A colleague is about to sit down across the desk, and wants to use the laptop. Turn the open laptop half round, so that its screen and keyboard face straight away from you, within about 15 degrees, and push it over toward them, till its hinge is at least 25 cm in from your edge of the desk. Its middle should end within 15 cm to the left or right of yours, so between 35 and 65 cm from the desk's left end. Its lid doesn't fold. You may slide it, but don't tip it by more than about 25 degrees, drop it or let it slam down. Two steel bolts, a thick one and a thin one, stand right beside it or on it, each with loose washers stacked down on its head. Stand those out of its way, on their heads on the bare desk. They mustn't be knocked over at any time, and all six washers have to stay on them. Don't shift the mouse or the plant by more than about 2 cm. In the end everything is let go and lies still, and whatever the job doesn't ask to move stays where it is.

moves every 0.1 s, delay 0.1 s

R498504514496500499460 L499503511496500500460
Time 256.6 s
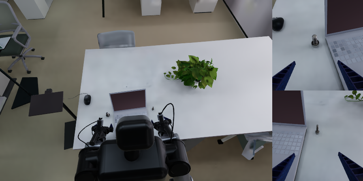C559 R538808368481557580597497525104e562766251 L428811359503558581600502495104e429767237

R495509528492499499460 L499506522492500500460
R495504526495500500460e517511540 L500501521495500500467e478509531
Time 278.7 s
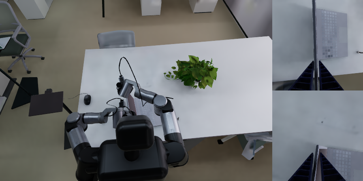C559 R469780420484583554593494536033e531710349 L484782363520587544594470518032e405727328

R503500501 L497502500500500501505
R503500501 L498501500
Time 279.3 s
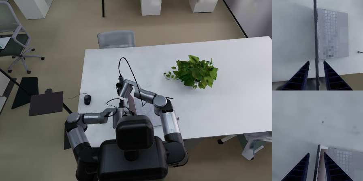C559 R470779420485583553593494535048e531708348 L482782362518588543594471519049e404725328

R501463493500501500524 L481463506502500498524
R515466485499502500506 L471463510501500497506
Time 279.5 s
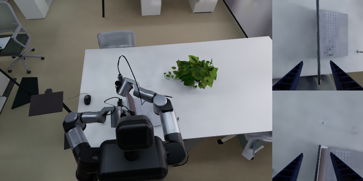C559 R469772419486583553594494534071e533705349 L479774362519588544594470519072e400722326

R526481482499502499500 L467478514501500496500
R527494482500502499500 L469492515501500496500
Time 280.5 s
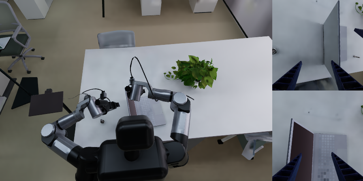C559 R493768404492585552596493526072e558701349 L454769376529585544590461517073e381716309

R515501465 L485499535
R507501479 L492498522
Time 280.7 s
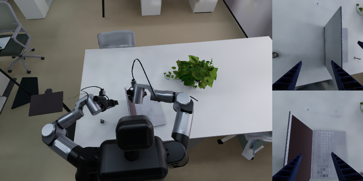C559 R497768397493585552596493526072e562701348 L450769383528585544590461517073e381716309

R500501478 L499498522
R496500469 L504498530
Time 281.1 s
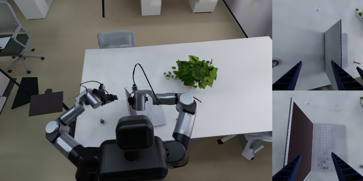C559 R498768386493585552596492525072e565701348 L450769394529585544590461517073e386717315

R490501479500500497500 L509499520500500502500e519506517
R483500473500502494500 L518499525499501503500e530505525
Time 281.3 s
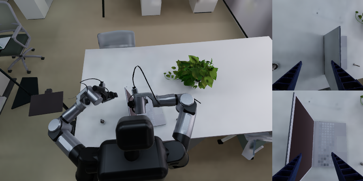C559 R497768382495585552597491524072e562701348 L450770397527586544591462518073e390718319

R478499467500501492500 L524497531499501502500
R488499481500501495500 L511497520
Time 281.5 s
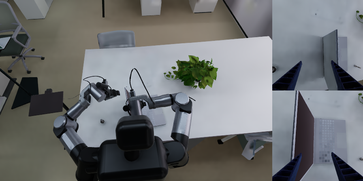C559 R493768375500586552596486523072e555701350 L455770403526586543592464517073e395719323

R484499484500501495500e469483501 L515498516500500502500
R481500482500502494500e459479500 L520500518499500503500
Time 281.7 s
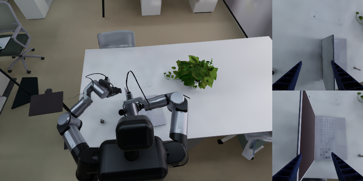C559 R491768372504586551596483521072e548699350 L456770406525587543592465518073e401718327

R477498482501501493500 L524498518
R484499486500502494500 L516498516500499502500
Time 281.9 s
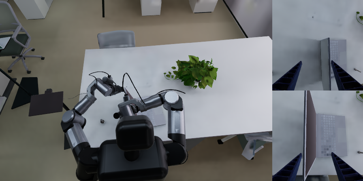C559 R486768368509585552595478520072e540696349 L461770410524588542593467517073e406717330

R490499492500501497500 L509499509
R493499494500501498500e483481494 L509499507500500501500
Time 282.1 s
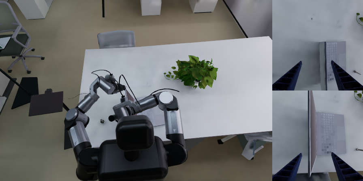C559 R484768366511585552595476520072e535694349 L464770412523588542593468518073e409717332

R492500492500501497500e480477493 L509499508500500501500
R490498494501500497500 L511498508
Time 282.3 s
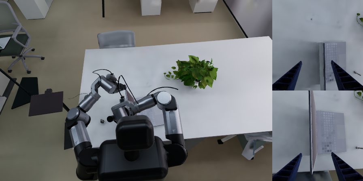C559 R483768364513585551595474519072e532692347 L465770414522588542593468518073e412716333

R493500495 L508498507500501501500
R494500496500501498500 L506498506
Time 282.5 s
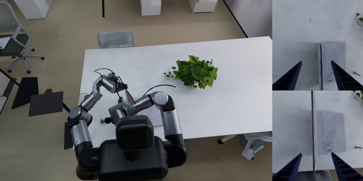C559 R481768363514585551595473518072e529690346 L466770415521588542593469518073e414716334

R495500495e487491495 L506498505
R495499495500500498500e488490494 L506499504500500501500
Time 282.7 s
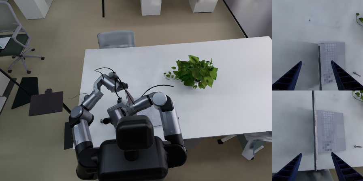C559 R480768362516585551594472518072e527689345 L467770416521589541594469518073e416715335

R495498497 L507499504
R495500496500500498500 L506498504
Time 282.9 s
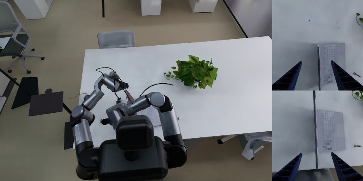C559 R479768361516584551594471518072e525688345 L468770417521589541594470517073e417715335

R497500498 L503499503
L503498501
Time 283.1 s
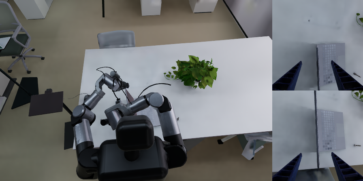C559 R479768361517584551594470517072e524688344 L468770417520589541594470518073e418715336

L502499501
L502498501
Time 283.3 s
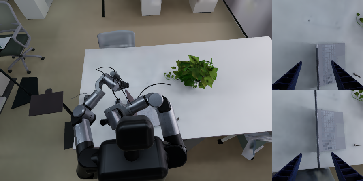C559 R478768361517584551594470517072e524688344 L468770417520589541594470518073e418715336

L502498500
L502498500
L502499500
hold
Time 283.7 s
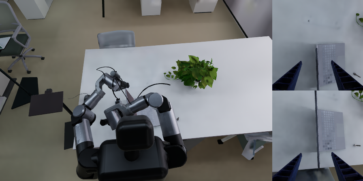C559 R478768361517584551594470517072e523688344 L469769417521589541594470517073e419715336

hold
hold
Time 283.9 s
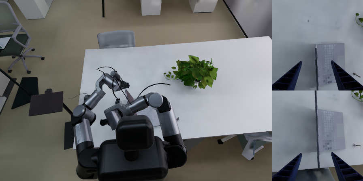C559 R478768361518584551594470517072e523688344 L469769417521589541594470517073e419715336

hold
R504511503500499500480 L502511504499499500480
R507521507500498500480 L503522507499498500480
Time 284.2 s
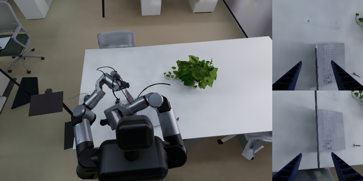C559 R478769361517584552594470518065e524689344 L469770418521589541594470518065e420715336

R510528506500499500487 L505528505500498500487
R510529504 L505530503
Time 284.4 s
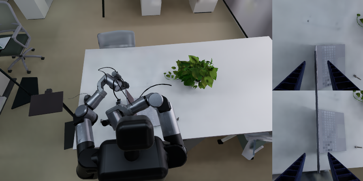C559 R480774363516584552593470519052e525691345 L470775420520588542593470519053e422717336

R510528501 L506529501
R509526500 L505527500
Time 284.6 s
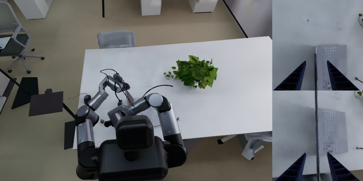C559 R482780364517584552593470519052e526694346 L472781420520588542593470519053e424719336

R504515499499500500460 L502516500499500501460
R501506498499500500460 L500507499499500501460
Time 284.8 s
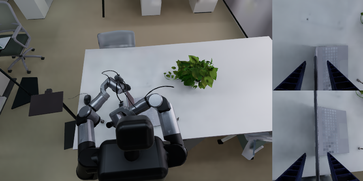C559 R484783364517584552593470519039e526696347 L473785420520589542594470519040e425721336

R499501499500500501461 L499501500500500500461
R499501499500500501480 L500500500500500500480
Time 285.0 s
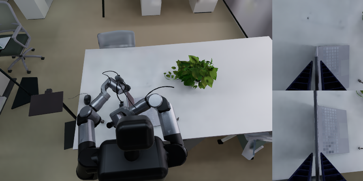C559 R483783364517584552593470519008e526696347 L473785420519589542594471520007e425721336

R499501499500500500493 L500500500500500500494
R500501499500500500493 L500500500500500500494
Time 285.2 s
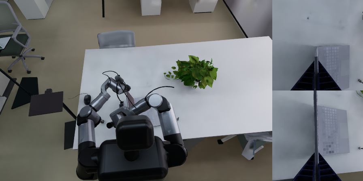C559 R483783364517584552593470519008e526696347 L473785420519589542594471520008e425721336

R500501499500500500493 L500500500500500500494
R503495499 L503495500
R506490500 L507489501
R510486499500495500493 L501484498500495499494
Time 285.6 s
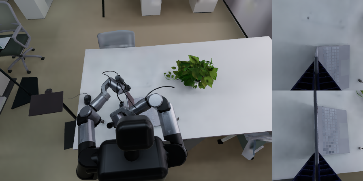C559 R484782363516584551594471519008e528695347 L473784420518589541594472520008e426720336

R513484499500490500493 L494482496501490499494
R516488501501485500493 L486486494502486499493
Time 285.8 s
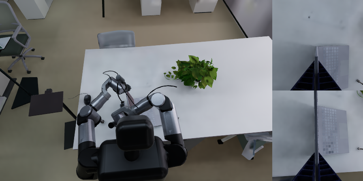C559 R486779363512585552592471526008e532693348 L472782418515590542592472527008e424720336

R518494501501483499493 L484492491501484499493
R518497502501482499493 L483496489501483499493
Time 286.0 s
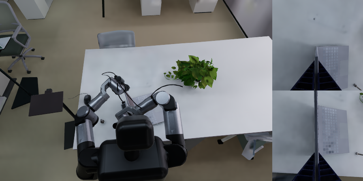C559 R489778363505584553588471537008e538691348 L468781416510589544588471538008e420720335

R518498503501481499493 L483496488501482500493
R519498506501481499493 L484496488501482500493e489509495
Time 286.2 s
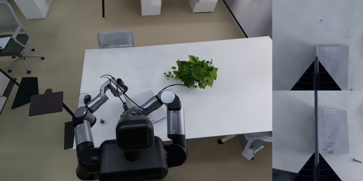C559 R492778363498584554582471549008e545689348 L464781413504590544581471550008e417721334

R518498508501482500493 L484496487501483500493e491510495
R518498511501482500493 L486496487502483499493
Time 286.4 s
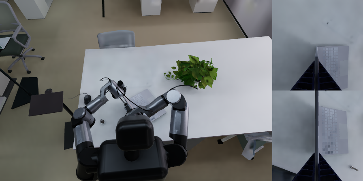C559 R495779364490585552574471561008e554688348 L460781410497590544574472561008e416722334

R517497513501482500493 L486496487502482499493
R516497515501483500493e544502487 L488495487502482500493
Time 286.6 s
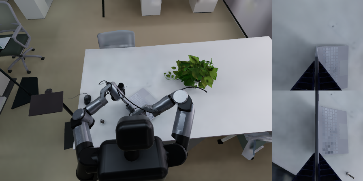C559 R498779366483585550565471571008e563688346 L457781407492589544565472571008e415724333

R514497516501483500493e542503485 L489495487501482500493
R513497517502483500493 L490495486501482500493
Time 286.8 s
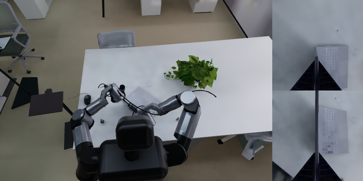C559 R500779369476585547554471579008e571688343 L454781403485590542555472579008e414724333

R514497519502483500493 L492496486502482499493
R514496522502483500492 L494495486502482499493e500493502
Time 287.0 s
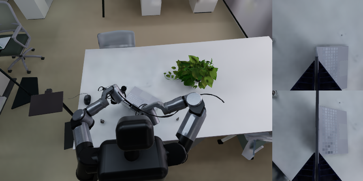C559 R502779371470585544543471586008e578688340 L452781399479589540543472586008e414724333

R513496523501483500492 L495495486502483500493e502489503
R511496524501483501492 L496494485502483501493
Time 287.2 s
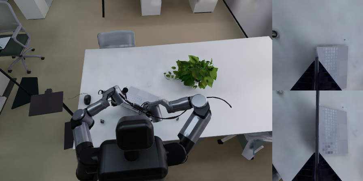C559 R505779374464585538531472591008e583687337 L451781395474590536531472591009e415724333

R512497526502483501492e517505488 L499495485502482500493
R512498526502484500492e514508492 L503498485502482500493
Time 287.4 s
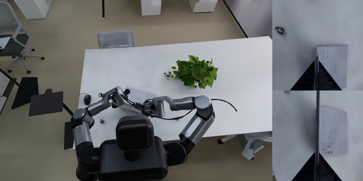C559 R506779378459585533517472594008e587687334 L450781391469589533518472594009e416724333

R510499526502484501492 L504499486502483500493e510490505
R506498519502491501493 L503498493501490500493e504484505
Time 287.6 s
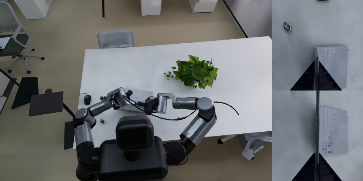C559 R508780381455585527505472596008e589689333 L451782387465589528505472596008e418723334

R504497518502493501492 L503495495502492500493
R503497515502489500493 L503497492502489500493
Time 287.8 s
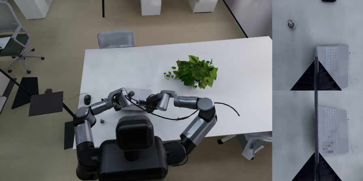C559 R509780384453585525500472596008e589690333 L451782386464589526500472596008e420721335

R504497516502492501493 L504497494501491500493
R503499513502495501493 L503498497501494500493
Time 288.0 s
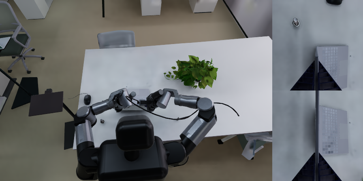C559 R510781385451585522493472596008e589690334 L452782384462589524493472596008e421720335

R502500511502496501493 L503500498502495500493e504487503
R501500509502497500493 L502500499501497501493e502485503
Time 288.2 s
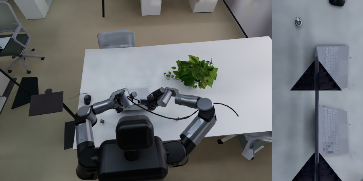C559 R511781386451585520490472595008e589691334 L453783382461589522489472595008e422719336

R500500506 L500499501
R499500503 L499500500
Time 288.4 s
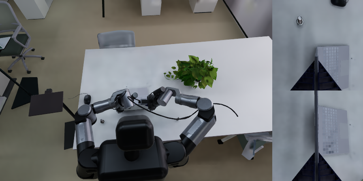C559 R511782387451585520489471595008e589692334 L453784382460589522489472595008e422717336

R499502501 L500501499
R499503499 L500503498e497485501
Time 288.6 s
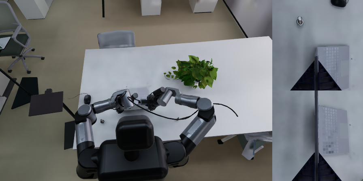C559 R511782387451585520489471595008e589692334 L453784382460589522489471595008e422716337

R499502500 L500502498e498481502
hold
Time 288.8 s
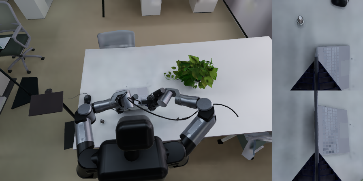C559 R511783387451584521489470595008e589692334 L453785381460589523489471595008e422714337

hold
hold
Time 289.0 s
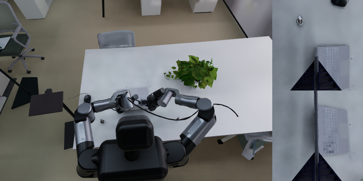C559 R511783387451584521489470595008e589692334 L453785382460589523489471595008e422712337

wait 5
R498500500500500501529 L500499500500500500530
R498500500500500501529 L500499500500500500530
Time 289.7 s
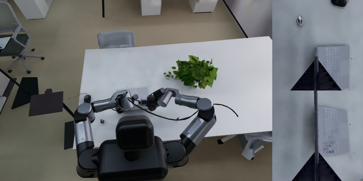C559 R511783387450584521490470595013e589692334 L453785381460589523489471595014e422712337

R500500500500500500523 L500500500501500500523
R500500500500500500505 L500500500501500500505
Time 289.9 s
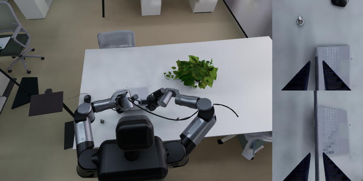C559 R511783387450584521490470595035e589692334 L453785381460589523489470595036e422712337

hold
hold
